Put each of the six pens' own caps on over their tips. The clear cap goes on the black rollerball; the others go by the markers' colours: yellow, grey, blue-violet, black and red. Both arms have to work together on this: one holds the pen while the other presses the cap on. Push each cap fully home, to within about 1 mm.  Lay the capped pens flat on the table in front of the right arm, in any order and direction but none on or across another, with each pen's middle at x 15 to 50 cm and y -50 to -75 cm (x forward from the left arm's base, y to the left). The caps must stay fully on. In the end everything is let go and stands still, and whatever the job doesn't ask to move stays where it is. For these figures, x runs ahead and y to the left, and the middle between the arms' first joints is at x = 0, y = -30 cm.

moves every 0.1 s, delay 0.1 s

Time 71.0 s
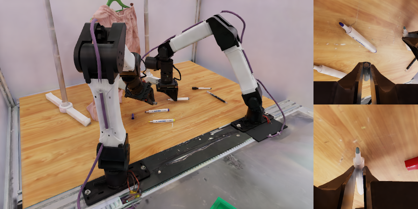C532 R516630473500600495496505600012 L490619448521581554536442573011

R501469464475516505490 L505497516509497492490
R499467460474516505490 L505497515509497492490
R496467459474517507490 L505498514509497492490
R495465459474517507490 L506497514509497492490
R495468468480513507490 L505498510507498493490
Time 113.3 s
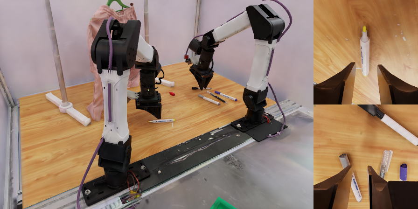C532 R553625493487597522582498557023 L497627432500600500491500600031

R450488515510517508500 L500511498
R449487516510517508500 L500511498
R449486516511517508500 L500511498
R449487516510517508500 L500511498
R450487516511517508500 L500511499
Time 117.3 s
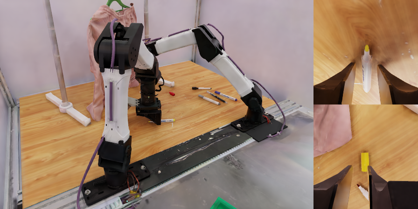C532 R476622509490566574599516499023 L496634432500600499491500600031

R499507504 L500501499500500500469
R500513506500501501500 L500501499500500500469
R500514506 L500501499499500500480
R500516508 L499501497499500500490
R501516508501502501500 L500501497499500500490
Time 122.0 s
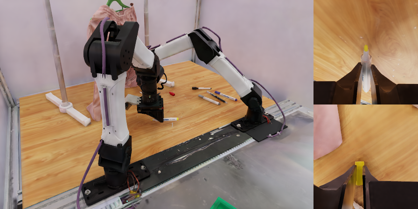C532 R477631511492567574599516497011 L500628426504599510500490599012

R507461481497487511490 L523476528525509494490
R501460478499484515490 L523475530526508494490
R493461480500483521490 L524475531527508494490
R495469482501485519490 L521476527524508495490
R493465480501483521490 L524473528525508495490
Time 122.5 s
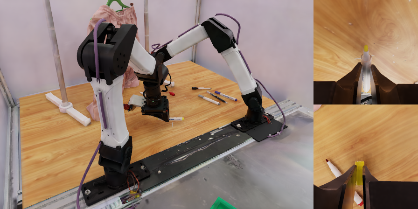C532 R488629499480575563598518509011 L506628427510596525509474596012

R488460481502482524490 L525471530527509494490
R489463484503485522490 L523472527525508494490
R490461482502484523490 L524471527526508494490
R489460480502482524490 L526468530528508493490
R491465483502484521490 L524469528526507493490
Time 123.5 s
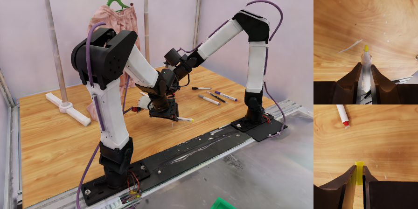C532 R501625475442572537581547536011 L516627429523584549522447582012

R493465481503484522490 L526463527527507492490
R495465477502483522490 L528461527528507491490
R495464476502481524490 L530458528529508491490
R495467479502484521490 L526461527527507491490
R497466477502483522490 L527462526527507491490
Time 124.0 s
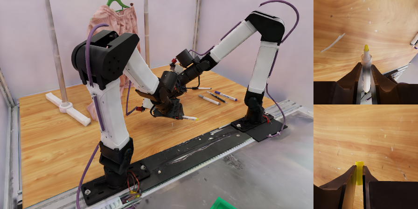C532 R508624463428566520567560544011 L522626431531574559527433570012

R494464479503483523490 L526463526526507491490
R497467478503483522490 L527465524525507492490
R498468482503485520490 L523464524524506492490
R495468486505487519490 L519463524522505492490
R495469491505490518490 L516463524520504492490
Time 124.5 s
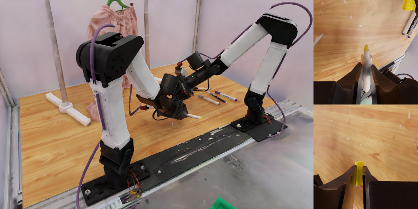C532 R513622454419559506554569548011 L525625433537566566528425559012

R494472493506491516490 L514465522518504493490
R493473496506493515490 L513467521517503493490
R493473498506493514490 L512468519516503494490
R493474498506494514490 L512469519515503494490
R494475499506494514490 L511469519515503493490
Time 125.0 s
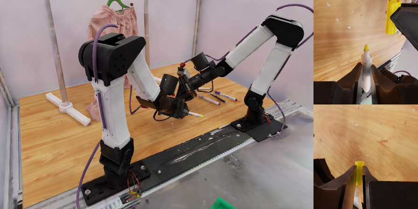C532 R515620450416554499546573550011 L527623435539561569529421553012

R494477498507494513490 L511469519514503493490
R492477501507495513490 L510469518514503493490
R489476503507496512490 L511469517513503494490
R488476505507497512490 L511469516513502494490
R487477506508498512490 L511470515512502494490
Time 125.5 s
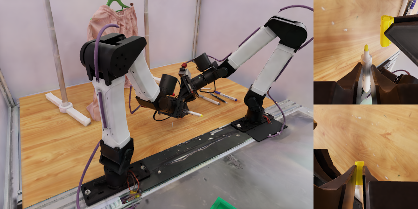C532 R517620448415552495543575550011 L527623436540559570529419551012

R488477506508498511490 L511470516512502494490
R488477506508498511490 L510471515512502494490
R489479506507498510490 L509473514510501494490
R490483505506498509490 L508477512508500495490
R492488504504499506490 L506482509506500496490
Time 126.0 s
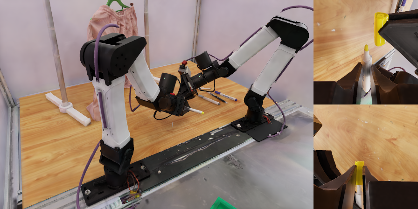C532 R515616448412547496537575554011 L528619438543553573528415545012

R494492503502500504490 L504487506504500497490
R496495502 L502494502
R498497502 L500498500
hold
hold
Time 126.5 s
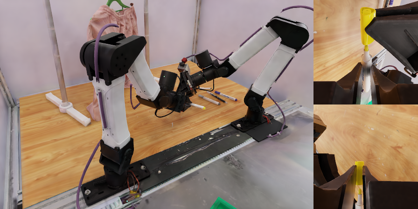C532 R514614449410544497534575556011 L529616440545549575525413542012

hold
L497500501
L495500503500498500490
L494500504
L494500504
L493500504500497500490
R501502499 L493500504
R504506495498500497490 L491500506501497502490
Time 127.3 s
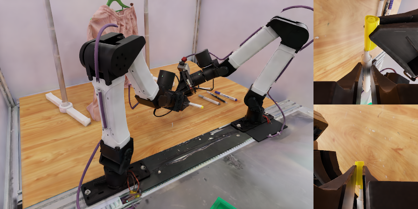C532 R514613450410543497534575557011 L527616441544549576524413542012

R508509491497499496490 L486501509502497503490
R512512488496498494490 L482501512502495504490
R515515485494498493490 L477501515502492504490
R519520480492496491490 L471501519503488505490
R522525476490495489490 L466502522503484506490
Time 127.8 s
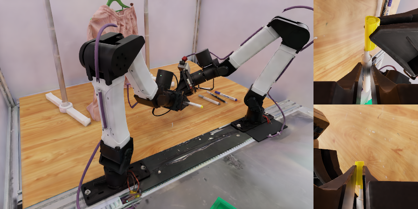C532 R514613450409542498534575557011 L527615441547548574525412541012

R524529472488493487490 L463503523503482507490
R526531469487492486490 L460504525503480508490
R527532468487492486490 L458504526503479508490
R529534466486492485490 L456504527504478509490
R530535464485491484490 L453504529504477509490
R531537462484491484490 L451504530504475509490
R533538460483490483490 L449504531504474510490
R534539459483490482490 L447504532504473510490
R534539459483490482490 L447504532504473510490
R534539459483490482490 L447504532504473510490
R534539459483490482490 L447504532504473510490
R534539459483490482490 L447504532504473510490
R534539459483490482490 L447504532504473510490
R534539459483490482490 L447504532504473510490
R534539459483490482490 L447504532504473510490
R533539459483489482490 L447504532504473510490
R527533467486492485490 L457504526503478509490
R520527475489494488490 L467504520502482507490
R514522481491495491490 L475504515502486506490
R510519486493496492490 L481504511501488505490
R507517489494497493490 L486505508501490504490
R505514492495498495490 L489504506500492504490
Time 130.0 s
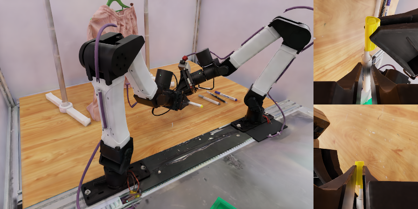C532 R514612450410543499534575557011 L527615441547548574525412540012

R504511494496499496490 L493504503500494503490
R503509495498499497490 L495504501500495502490
R501506497499500498490 L498503500500496502490
R500505499 L498503500499497502490
R499505500 L498504499499497502490
R497505501 L500503498499497501490
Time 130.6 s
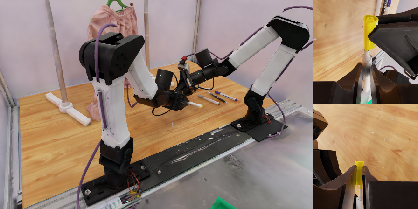C532 R514613450410543499535575556011 L527615441546548575525412541012

R496504501 L502503497499497501490
R495503501 L504503495
R497502500 L503503496
R498502500 L501503497
R499502499 L499503499499497501490
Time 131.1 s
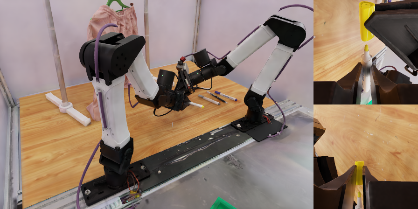C532 R512614451410544498536575556011 L528615441545548575526412540012

R499502499 L499503499
R499502499 L499503498
R499502499 L499503498
L499503498
L498503498
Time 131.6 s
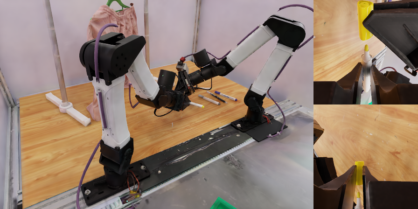C532 R512614451411545498536575555011 L528615441544548576525412541012

L498503499
L499503498
L499503498
L499503498
L499502498
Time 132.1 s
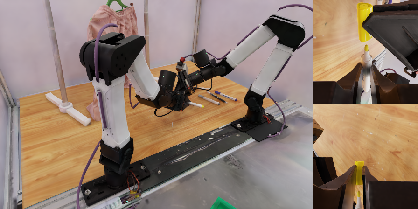C532 R512614451411545498536575555011 L528615441543548576525412541012

L499502498
L499502498
L499502499
L499502499
L500503498
L499502499
L500502499
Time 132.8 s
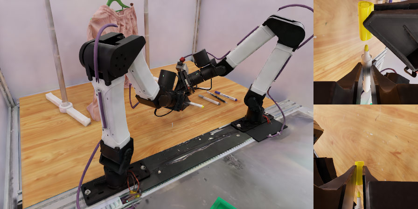C532 R512614451411545498536575555011 L528615441543549576525413542012

hold
hold
R500500499
R499499498
R499499498
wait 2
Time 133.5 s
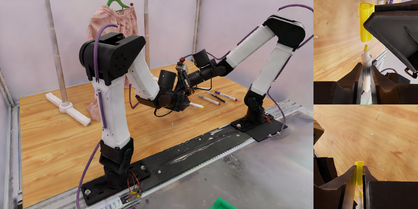C532 R512614450411545498536575556011 L528616441543549576525413542012

hold
L496501502
L493501505500498500490
L491501506
L492500506500497500490
L491500507
L491500506500497500490
R504503496499499499490 L487500508501498501490
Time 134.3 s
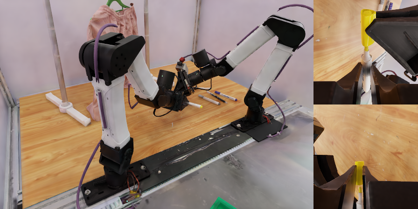C532 R512614450411545498536575555011 L526616442541549577525413542012

R507506493498498497490 L485500510
R511509489496497496490 L483500511501498502490
R514512485495496495490 L483500511502496502490
R518516480493495492490 L478501515502492504490
R521520477492494491490 L476501516502490505490
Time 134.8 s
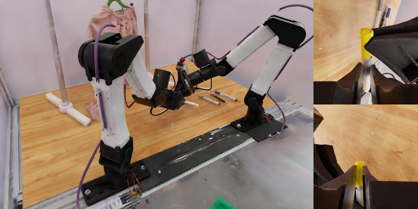C532 R512614450411545498537575555011 L523615444541548577524412542012

R522523474490493490490 L472501518503488505490
R523525473490492489490 L469501520503486506490
R524526472489492489490 L467501521503485506490
R525528470488491488490 L465501523503483506490
R527529468487491487490 L462501524503482507490
R529531466487490486490 L460501525504481507490
R530533464486490486490 L458501526504480508490
R532534463485489485490 L456501527504479508490
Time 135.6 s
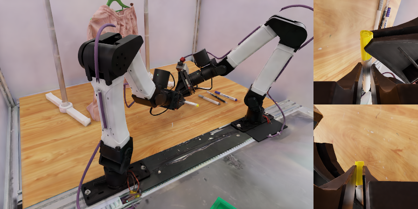C532 R513614450411546498537575555011 L523615444541548577524412542012

R531533463485489485490 L458501527504479508490
R531533463485489485490 L458501526504479508490
R531533463485490485490 L458500526504479507490
R531533464485490486490 L458500526504479507490
R530532464486490486490 L459500527505479507490
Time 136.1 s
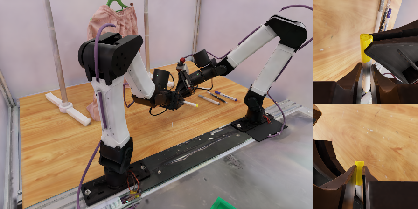C532 R513614450411546497537575555011 L522616444541549577525413542012

R530532464486490486490 L459500526505479507490
R530532464486490486490 L459500527505479507490
R530532464486490486490 L459499527504479507490
R521524474489493490490 L469500520503485505490
R513515484493495493490 L480500513502490503490
R508510490496497495490 L487500510501493502490
R504505494498498497490 L492500505501496501490
R500500499500500500490 L498500501500499500490
R501501499 L498500501500499500515
L497500502500499500515
L497500502500499500514
L497500502
L497500502
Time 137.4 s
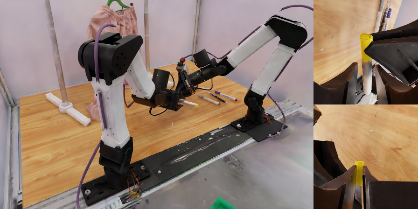C532 R513614450412547497538575555011 L522616444541549577525413542026

L497500502
L497500502
L498500501
hold
L495495492
L490490484
R504502508502498499490 L487487490499500507511
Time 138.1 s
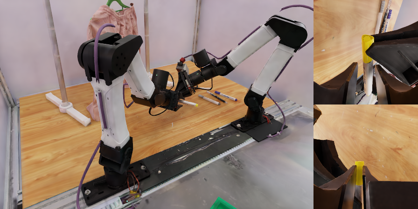C532 R513614450412547497538575555011 L521616443541549577525413542026

R508503516505496498490 L488485502499501513511
R513504529510493497490 L492494518498501519508
R516505538514490495490 L495501528497501523500
R514505533514489495490 L497507526496501522500
R516509531514486493490 L496514526495501524500
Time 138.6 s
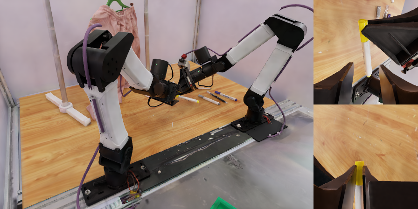C532 R516613461412547501537568564011 L519610448533554577538417542036

R519512529514485492490 L495515526494502525500
R518512527513486493490 L496511524496502522500
R519511530514486493490 L497509527496502523500
R519511529514485494490 L495510526496501524500
R517509527512485494490 L496509525496501522500
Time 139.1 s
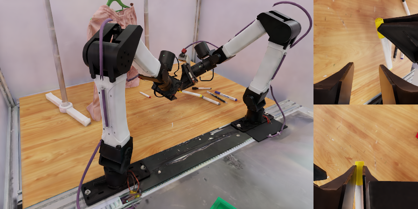C532 R521615473415553501534554577011 L518612457522563574555429544036

R519509530512486494490 L495509526497501523500
R519509529512485494490 L494510526496501525500
R518509526511486495490 L496508524496501523500
R519509528511486495490 L497508525496502524500
R520510528512485494490 L497509523496502525500
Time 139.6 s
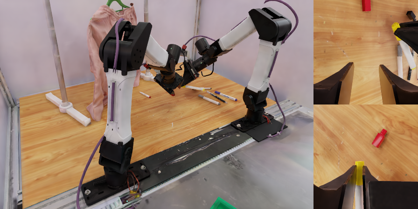C532 R527617490418558503527535590011 L517614470505569572571447546036

R517508525510486495490 L498508520496502523500
R518508528511486495490 L498509522496502524500
R519509528511486495490 L497509522495502525500
R517508525509487496490 L497507521496502523500
R518511526509487496490 L497508521496502524500
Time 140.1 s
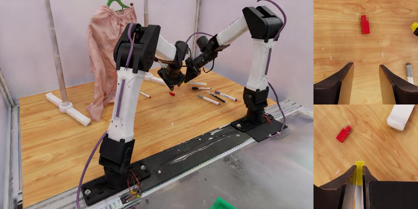C532 R533618505422562505519516597011 L517616481491571570582466545036

R517513523509487496490 L496509517495502524500
R516513522508487496490 L497508518496502524500
R512511513504490498490 L497507510496501519500
R508514506502491498490 L496510505496501517500
R505518500500493499490 L496510503496501514500
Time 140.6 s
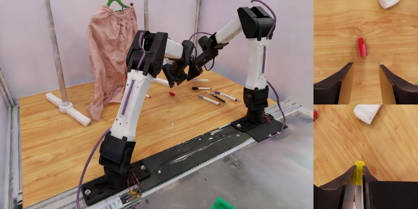C532 R537621514424565506510502599011 L517618488479570569588482544036

R504520498499494499490 L498509505498501513500
R504519499499496500490 L500509504498500512500
R504517500499497500490 L500508503498500511500
R505516500499497501490 L502506503499500510500
R505519499498497500490 L501505502499500509500
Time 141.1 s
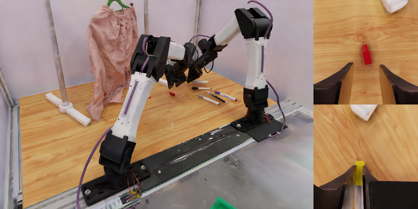C532 R537625516425566505505498600011 L516621491473569567590493544036

R506520497497497500490 L501505502499500509500
R505520496497497500490 L502505503499501508500
R505516495497498500490 L502504501499501507500
R505514494497498500490 L502504499499500506500
R505512493496499500490 L502502498499500506500
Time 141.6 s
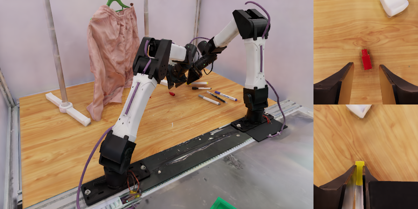C532 R537628518425566505504496600011 L516622493471569567590497543036

R506513492495499500490 L502501499500500505500
R506513491495499500490 L503502498500500505500
R506513490494499500490 L503502498500500505500
R505512490495499500490 L503502498499500504500
R503508492496499500490 L502501499
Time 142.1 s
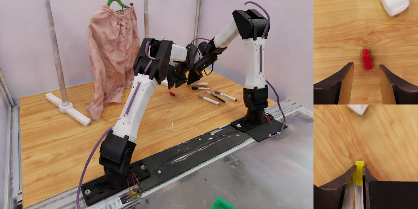C532 R538629517425566505504497600011 L516622493469568567590499543036

R500503493497499501490
R499500496 L497500500
R500500497 L497500500
R500500497
R501501498
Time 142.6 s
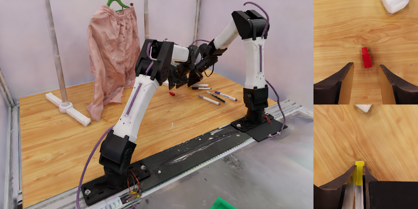C532 R539631516424565503503499600011 L517622492467567566590501543036

hold
hold
hold
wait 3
R500500500500500500514 L500506502
R500500500500500500513 L499512504501499499500
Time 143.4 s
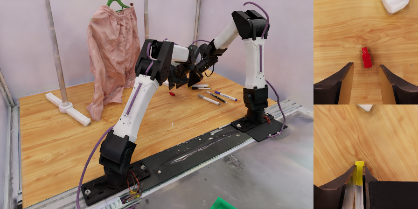C532 R539631515425566502503500600011 L517622492467567566590501543036

R500500501500500500512 L498517505
L498521506
R500494500 L497524506
R500488500 L496524506500499500500
R500477501 L497521504
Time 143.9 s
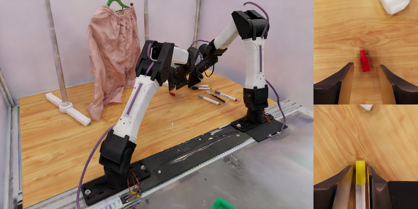C532 R539631515425566501503501600023 L516626494467567567590500544036

R499468502 L498517502
R498460506503500501500 L499514502
R497460509505500501500 L499511502
R496460510506500502500 L499510501
R497464509506500502500 L499510501
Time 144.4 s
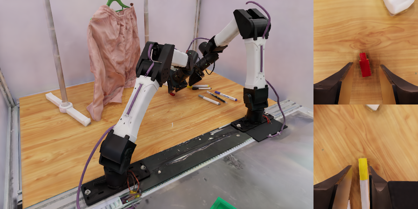C532 R540627513426567499503505600023 L516629494467567567590500544036

R497466508506500502500 L499511500
R496466509506500502500 L499511500
R496465510507500502500 L499511500
R496466510507500502500 L498511500
R496466509507500502500 L498511500
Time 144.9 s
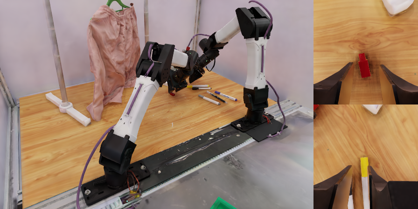C532 R540623513426567498503506600023 L516629494467566567590500544036

R496468509507500502500 L498510500
R496471510507500502500 L499507500
R496474510507500502500 L499502500
R496476510507500502500
R496476510507500502500
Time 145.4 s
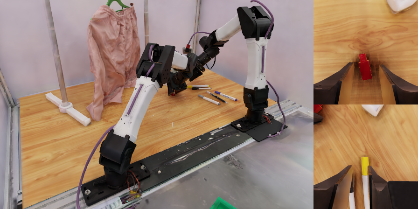C532 R540621513426567498503506600023 L516632494467567567590500544036

R496476510507500502500
R496478509507500502500
R498485506505500501500
R499495502
R500503501
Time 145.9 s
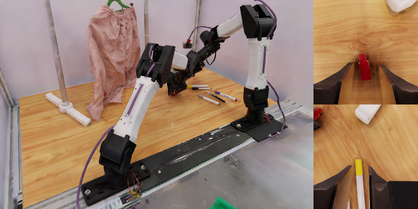C532 R539614515424565503503499600023 L516632494467567567590500544036

R501505500
R501505500
R501505500
R501505500
R501504500
R501504500
R501504500
R501504500
R501504500
R501504500
R501503500
hold
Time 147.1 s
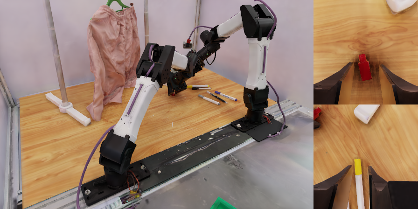C532 R539614516425566503503499600023 L516632494467567567590500544036

hold
hold
hold
L500500499500500500464
L500500499500500500464
L500500499499500500477
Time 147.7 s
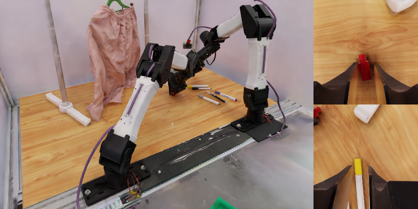C532 R539614516425566503503500600023 L516632494467567567590500544013

L500500500499500501489
L500500500499500501489
L500500500499500500489
hold
hold
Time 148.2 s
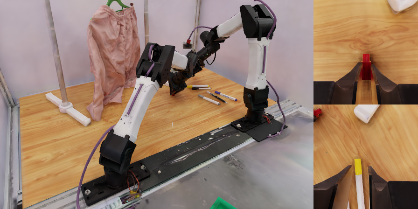C532 R539614516425566502503500600023 L516632494467567567590501544013

hold
L502500502
L503489503
L504479503
L498470497502507500490
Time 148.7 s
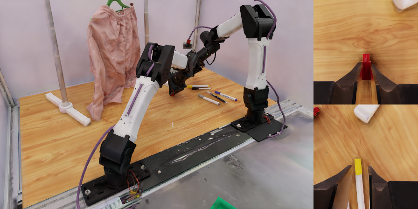C532 R539614516425566502503500600023 L515631493466568564590504544013

L493464493504514501490
L485467483504521502490
L483461485508524500490
L486461491511526497490
L489468494512528497490
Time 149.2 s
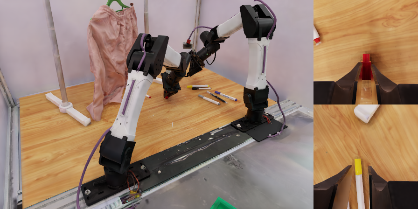C532 R539614516425566502503500600023 L506629482472572563595512528013

R490500496500503500505 L491476493512530498490
R480501492500507501505 L491482490511530499490
R468502488500512501500 L493481492511529498490
R459500484500516501500 L496477496512527498490
R458492490503518502500 L499475500513524497490
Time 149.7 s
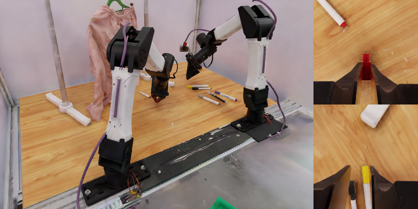C532 R534618511427568502507503600027 L496628471491573568599514498013

R457486496505521503500 L499476499512523497490
R458487498505524504500 L497479496511523498490
R460489498504524504500 L496481495511522498490
R459490497504524504500 L494482494511522499490
R458489498504525505500 L495482493511522499490
